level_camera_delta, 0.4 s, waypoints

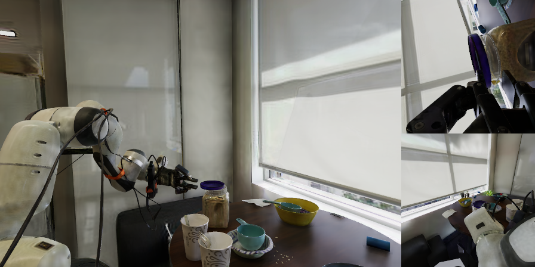R -28 267 929, 92 13 -37, -4 97 24, 28. Camera 424, 0 6 100, 100 1 0

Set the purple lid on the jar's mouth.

R499500499472492495499
